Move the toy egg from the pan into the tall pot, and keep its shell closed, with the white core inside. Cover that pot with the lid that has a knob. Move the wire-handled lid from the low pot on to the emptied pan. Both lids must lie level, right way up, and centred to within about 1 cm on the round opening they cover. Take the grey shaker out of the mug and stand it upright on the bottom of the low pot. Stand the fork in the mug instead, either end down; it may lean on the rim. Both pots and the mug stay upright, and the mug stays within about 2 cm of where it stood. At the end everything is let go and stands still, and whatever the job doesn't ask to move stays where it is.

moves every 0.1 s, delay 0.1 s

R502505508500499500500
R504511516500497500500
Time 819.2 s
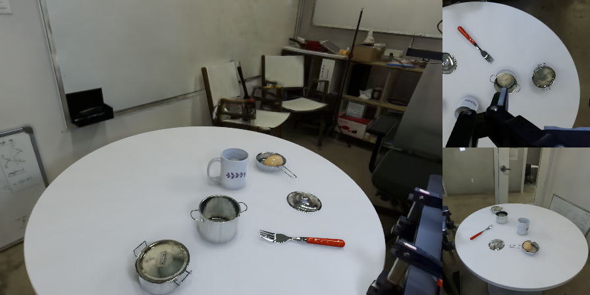C527 R522498342499600490427493432088e636418311

R508524535500493501500
R511536553500489501500
R515546568500484502500
R517552576499481502500
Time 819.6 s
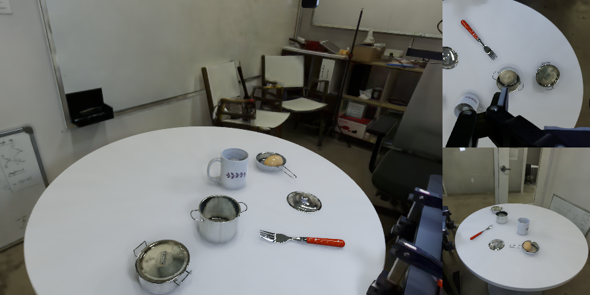C527 R524506354499599490432492427088e633418314

R517555578499478502500
R517555577499477502500
R515555576499475502466
R514554575499474502466
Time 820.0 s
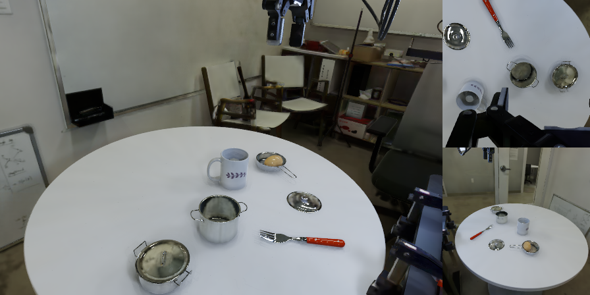C527 R529522376499599487449489415086e626418322

R514554576499473502468
R512553577499472502478
R511554578499472502487
R510555578499471502500
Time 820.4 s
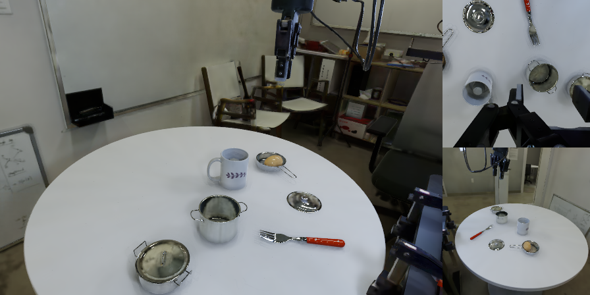C527 R535538397500599486472486405054e615422334

R510557578498471502500
R509559578498471502500
R509561577498472502500
R508562576497473502500
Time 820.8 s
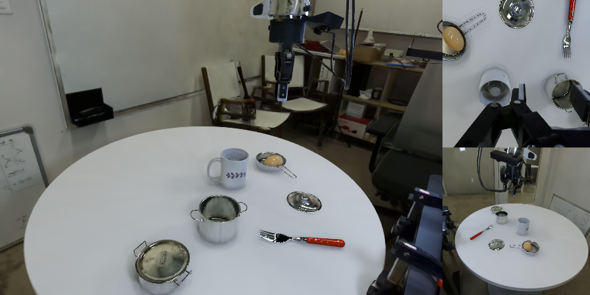C527 R540554418503599484499484401054e605430349

R508564575497473501500
R508566574497474501500
R508569571498475501500
R509572568498476501500
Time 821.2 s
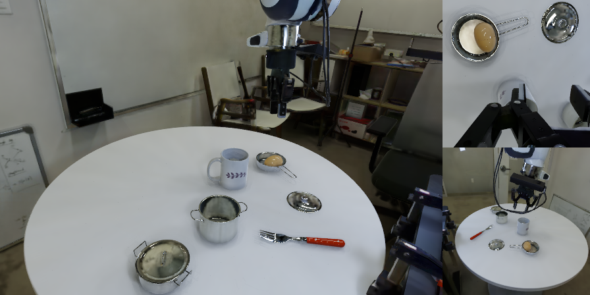C527 R544573437506598482523481404054e597444365

R508575559498478501500
R506576551498480501500
R502564535498485501500
R499552523499488501500
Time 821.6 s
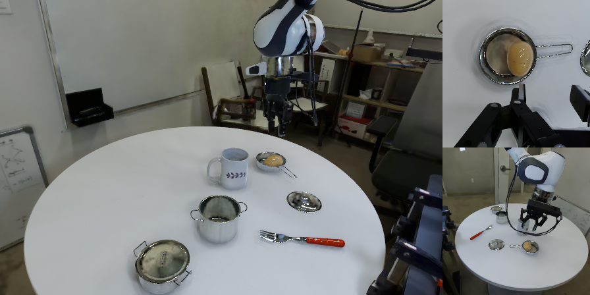C527 R549594451510598481540479411054e593460377

R495530515500492502500
R494513511500495502500
R495502509500496502500
R497497507500497502500
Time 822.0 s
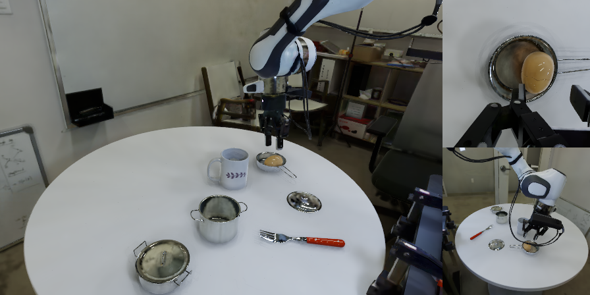C527 R548603453511598481544479413054e591469382

R499497505
R500498503
R500499502
hold
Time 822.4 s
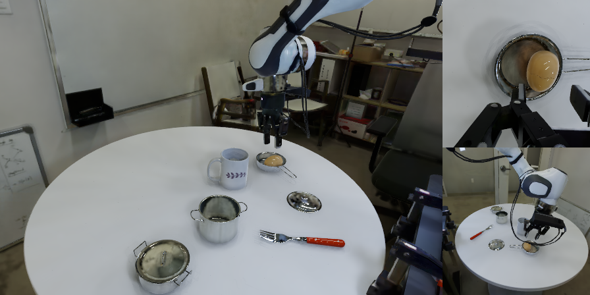C527 R548602455510598482546480413054e592469382

hold
hold
hold
hold
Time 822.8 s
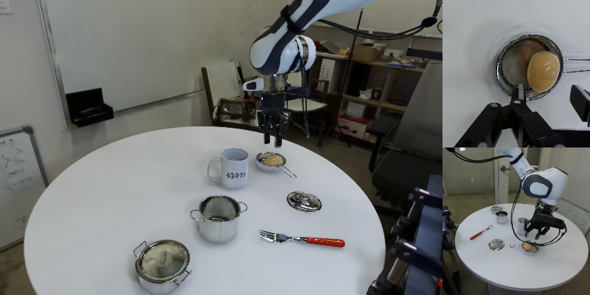C527 R548602454509598481546479414054e592470383

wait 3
R502503499500504500500
R504507499500508500500
R505510499500512500500
R506513499501516500500
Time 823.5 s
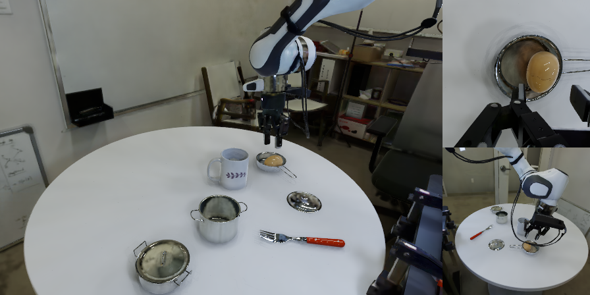C527 R549603454510598480544478413054e592470383

R504517498501516500500
R503520498501514501500
R501524497502511501500
R501527497502508501500
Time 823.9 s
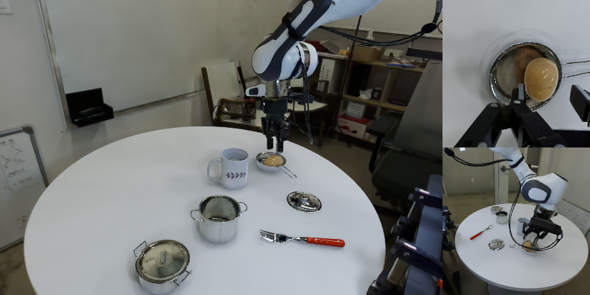C527 R550608453508597478535477409054e593473384

R500524497502506501500
R499520498502505501500
R498512500502505501500
R497505501502505501500
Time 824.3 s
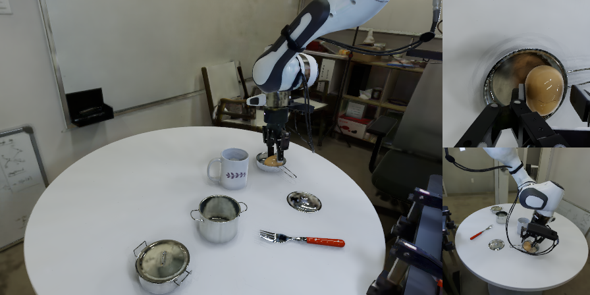C527 R551614452508597478534477409054e592476385

R496501503502505501500
R496500503503505501500
R496500503502505501500
R496501502502505501500
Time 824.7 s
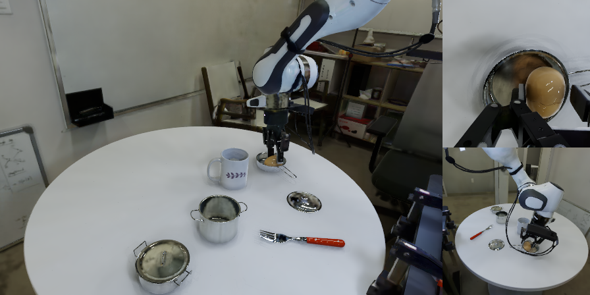C527 R551614452508597479532477408054e592476385

R498501501502503501500
hold
R501501499501501500460
R502501498500501499460
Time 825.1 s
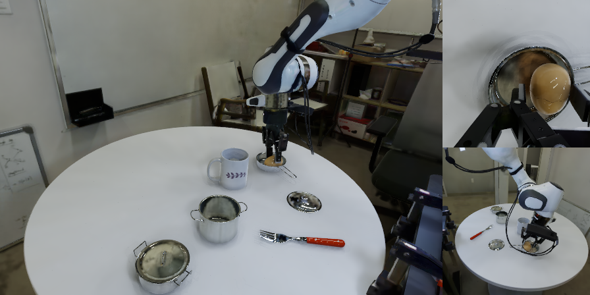C527 R550615453506598480530479407052e592476385

R502500498500500499460
R501500498500500499460
R501500498500499500460
R501500498500500500460
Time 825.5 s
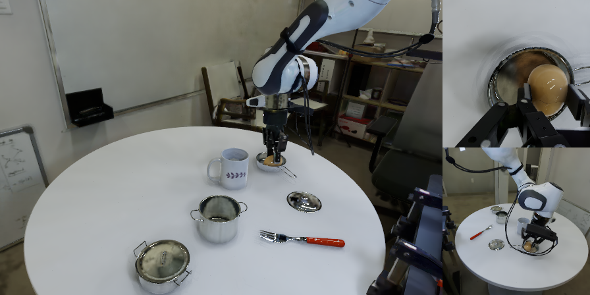C527 R550615453506598480529479407043e592476385

R501500498
R501500498
R501500498
R501500498
R501500498
R501500498
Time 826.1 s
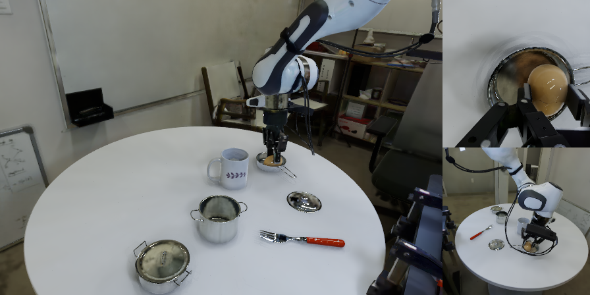C527 R550615452506598480529479407043e592476385

hold
hold
hold
hold
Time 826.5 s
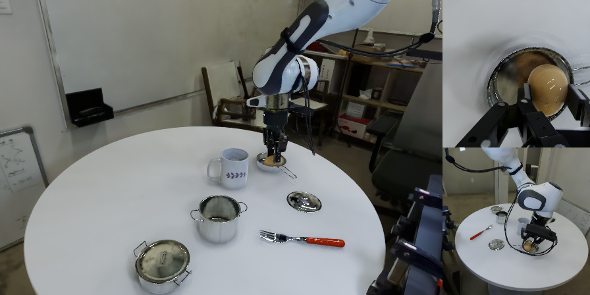C527 R550615452506598480529479407043e592475384

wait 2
R501491499
R502483498
R501470498
R499458500
R491444489502504500490
R484434476502508500490
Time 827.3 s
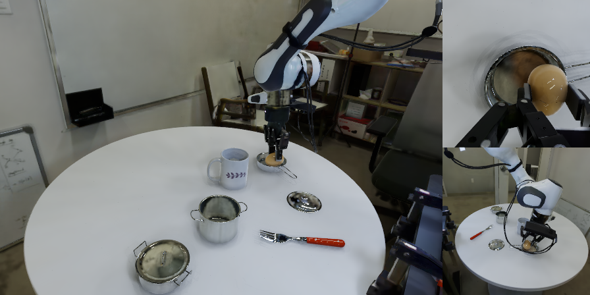C527 R550609452506598481529480406043e592469382

R473435455503513500490
R465439439504516501490
R460450428506518501490
R458459424507520501490
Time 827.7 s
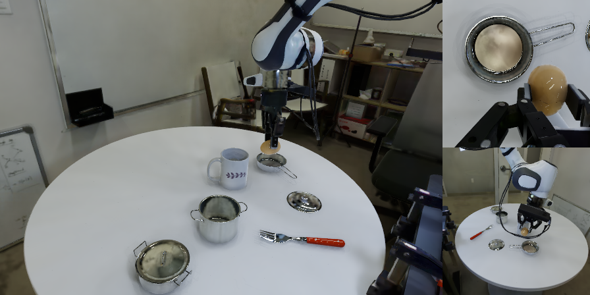C527 R541594438503598483515483403043e591456373

R458468422508521501490
R458473424508522501490
R458478426508523501490
R457481428508523500490
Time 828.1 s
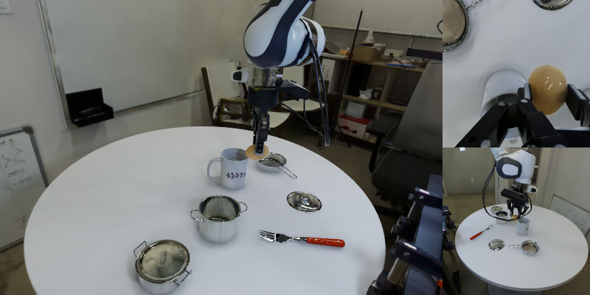C527 R527588413501599489495489401043e588445359

R456487430508522500490
R455492432508521500490
R457501437507519500490
R459509443507516500490
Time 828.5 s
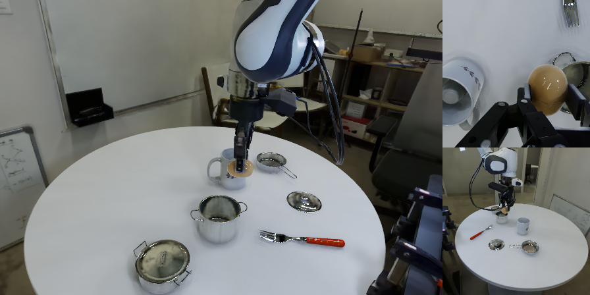C527 R515588389500600494473494404043e583441347

R469515464506512500490
R476520482505509500490
R484516500504505500490
R488510510504503500490
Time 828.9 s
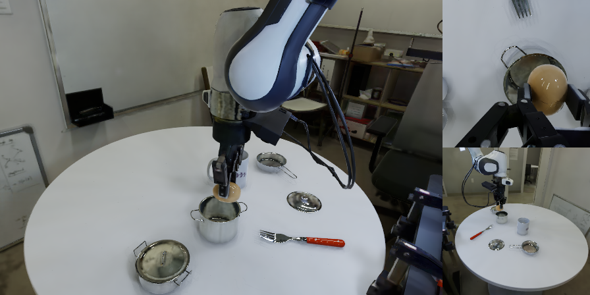C527 R509593375500600497463497407043e579442340

R488503514503501500490
R486499513503500501490
R484497511
R484497509
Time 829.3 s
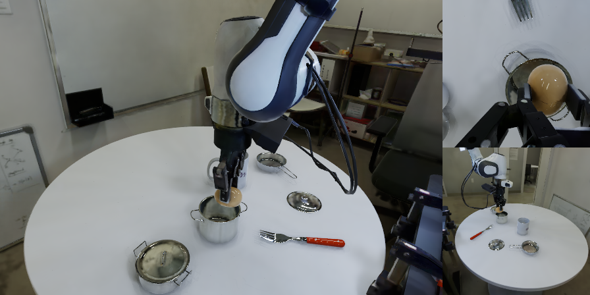C527 R510594377500600498461498408043e577443341

R486498508
R491500505
R496502503
R499502501
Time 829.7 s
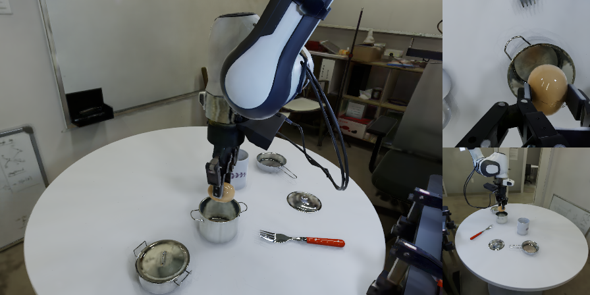C527 R506593379499600500462500408043e577444341

R501501499
R502500499
R502499498
R502498499
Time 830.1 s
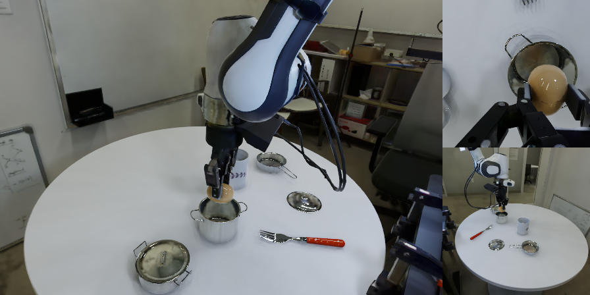C527 R506594379500600500462500407043e576445341

R502498499
R502498499
R502498499
R502498499
R501498499
R501498499
R501498499
R501498499
R501498499
R501498499
R501498499
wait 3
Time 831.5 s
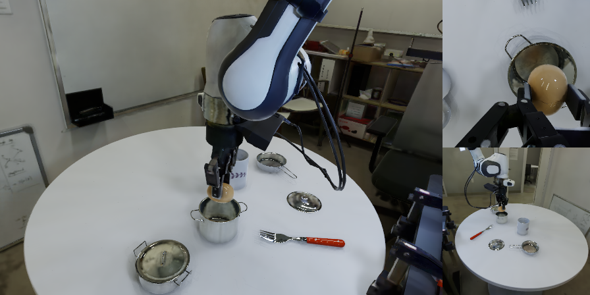C527 R506593379500600500462500407043e576444341

hold
hold
hold
hold
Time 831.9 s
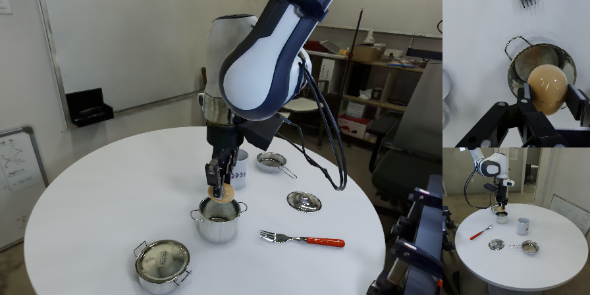C527 R507593379500600500462500408043e576444341

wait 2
R498510501
R497521501
R496535502
R494549502
R492554503
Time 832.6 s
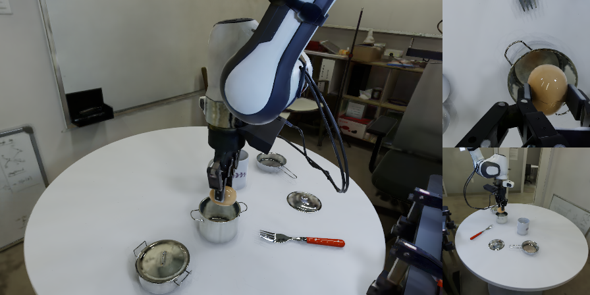C527 R508598378501600500462500407043e574447341

R489555504
R488546505
R487537505
R487525505
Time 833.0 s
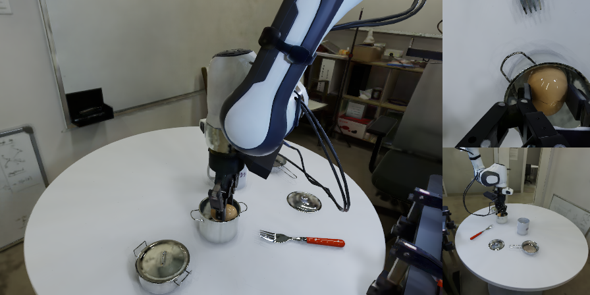C527 R509609378502600501463501407043e570453343

R488517505
R488512505
R489510504
R490510503
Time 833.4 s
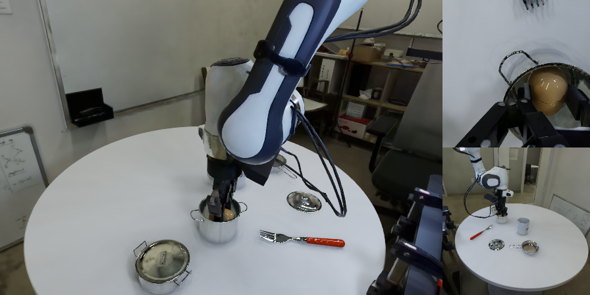C527 R508611378502600501463501407043e568456344

R491510503
R493510503499501502514
R495508503499501501509
R497505501500500500509
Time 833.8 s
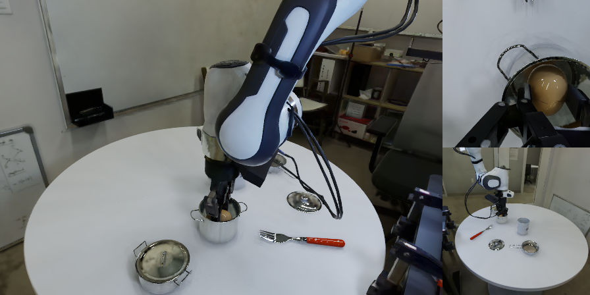C527 R506613379500600500462500408048e568457345

R498502500
R502491498
R505481496
R506463496
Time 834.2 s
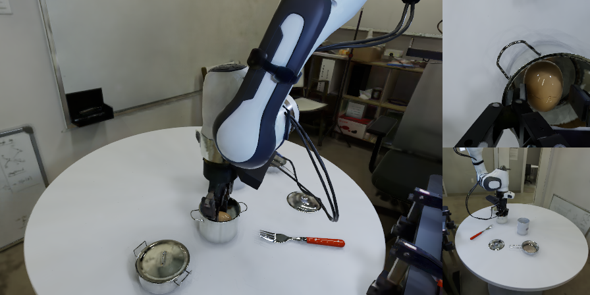C527 R505614379500600500462500408051e568458346

R507446496
R519434499500501499500
R532428502499502498500
R557444513499505497500
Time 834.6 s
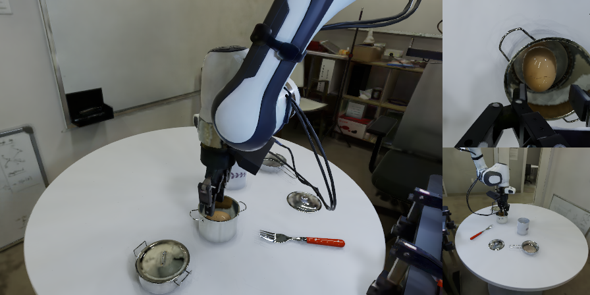C527 R503602381497600501461500408051e572451345

R577462522499508497500
R591483528499510497493
R595496531499511497493
R591504531499511499495
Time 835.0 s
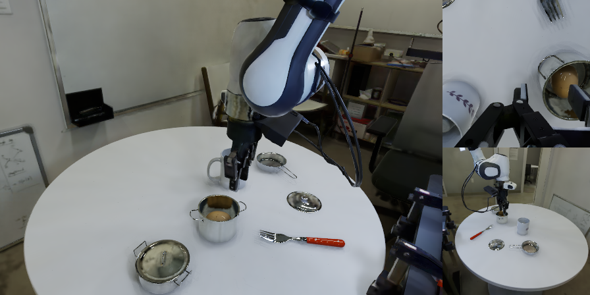C527 R523595391500600500451500413044e581443347

R587508530499511499500
R583512529500511500500
R579515529500511500500
R572522526500509500500
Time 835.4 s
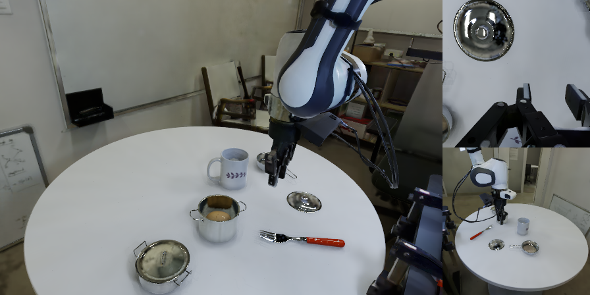C527 R547600403500600500439500421044e588442355

R566529523500508500500
R547530514500505500500
R531529507500503500500
R514519500
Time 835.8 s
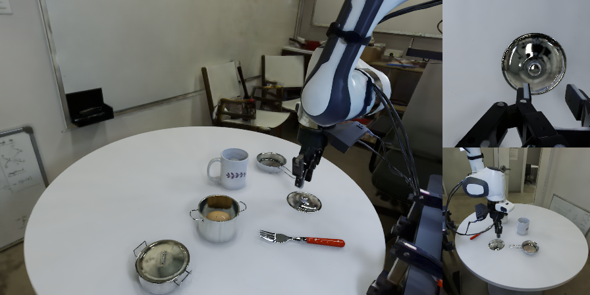C527 R564609410501600500432501427044e591446364

R504510497
R499502498
R499498499
R501497500
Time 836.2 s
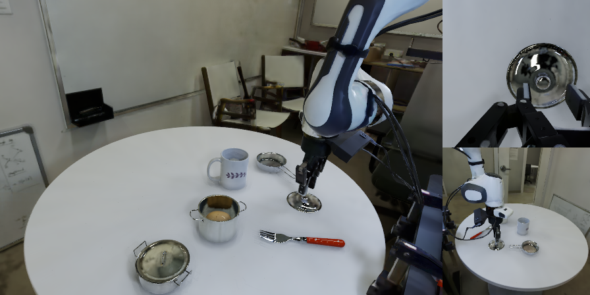C527 R565612409500600500432500427044e591449367

R502497499
R502497499
R502497499
R502497499
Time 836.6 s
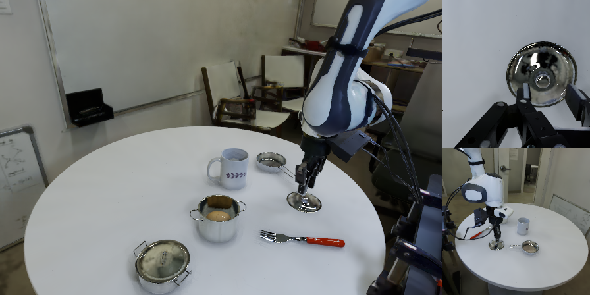C527 R565612410500600500433500426044e591449367

R502497499
R502497499
R502497499
R502497499
R502497499
R502497498
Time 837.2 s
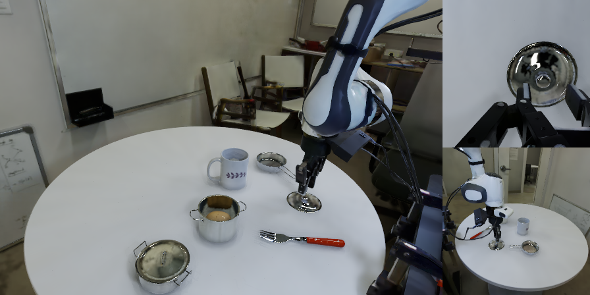C527 R565612410500600500433500426044e591448366

R501498499
hold
hold
hold
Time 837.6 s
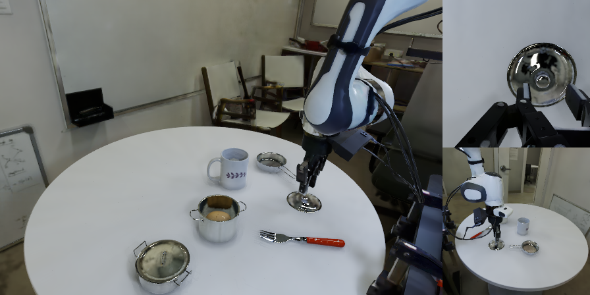C527 R565611409500600500433500426044e591448366

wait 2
R501508500
R501515501
R501521501
R500526501
R498527503
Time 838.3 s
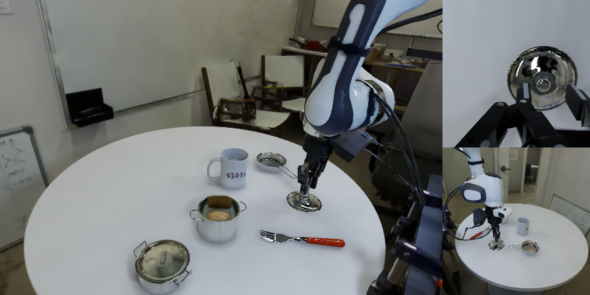C527 R567613409501600500433500426044e591449367

R495526504
R494521505
R493516505
R493512505
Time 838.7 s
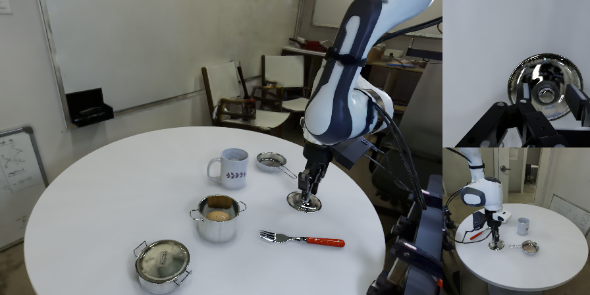C527 R567617408501600500433501426044e590452369

R493510505
R494510505
R494510504
R495510504500500501460
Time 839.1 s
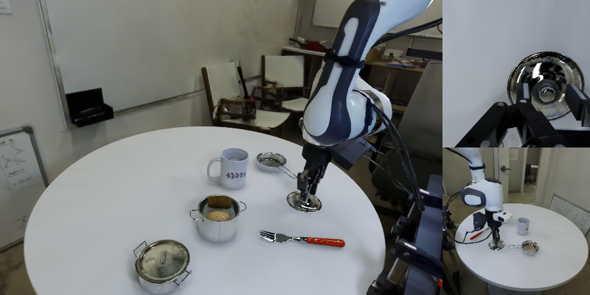C527 R566617409501600500433500426044e590453370

R497508503500500501460
R498505502500500501460
R500501500500500500467
R502502498499500500477
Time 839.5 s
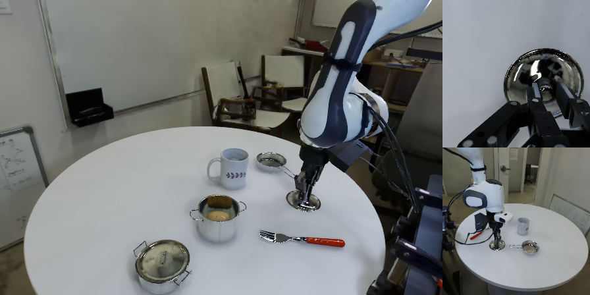C527 R565618410499600501433500426018e590454371

R503502497499500499483
R503502497499500499483
R502502497499500499483
R502502497
R503502497
R502502497
R502502497
R502502497
R502502497
R502492495
R501482493
R483466484499502499490
R465451476499503499490
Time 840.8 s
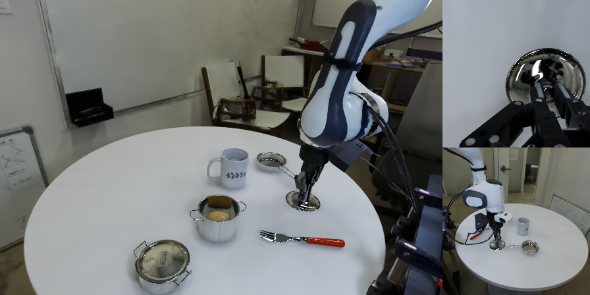C527 R564618409500600500433499426018e589452368

R444440468500505500490
R429435461501508500490
R423439457501509500490
R422445456501510500490
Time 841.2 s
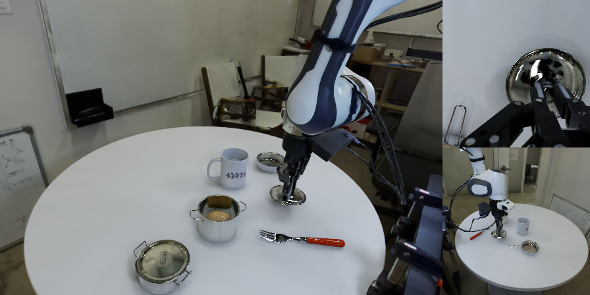C527 R545606400500600500431500428018e584446357

R421454459500511500490
R421461463500511500490
R422471466500511500490
R423479469501510499490
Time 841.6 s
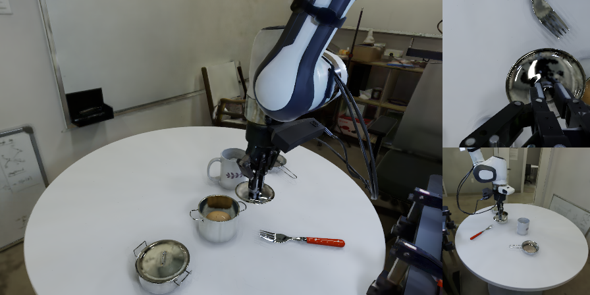C527 R521596387499600499426499433018e579443344

R441494478501508499490
R458508487502507499490
R478511498502505498490
R491508504501504498490
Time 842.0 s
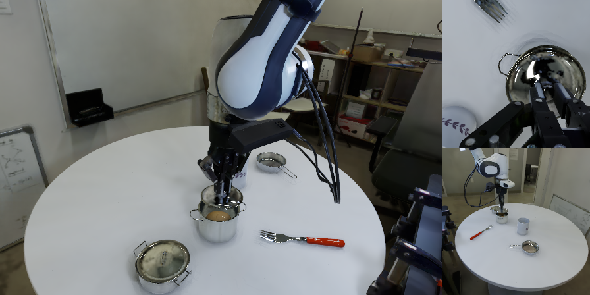C527 R506596379499600499423499436018e574445339

R495500506501504499490
R496494505501503500490
R496491503501503500490
R496490502501503500490
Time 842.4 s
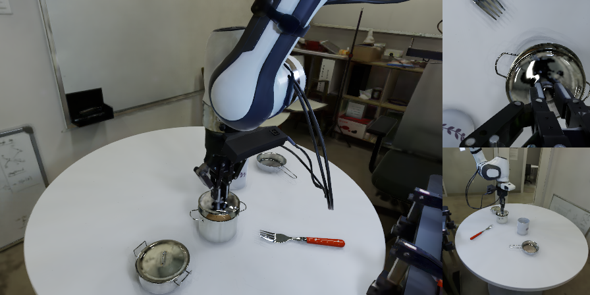C527 R505598380500600499422499437018e572448339

R498491501
R500493500
R501494498
R502495498
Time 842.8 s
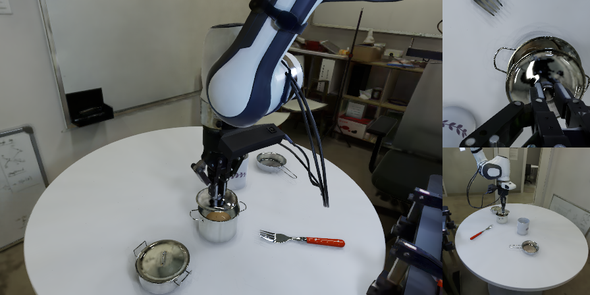C527 R504597381500600500421500439018e572448339

R502496498
R503498498
R503499499
R503500499
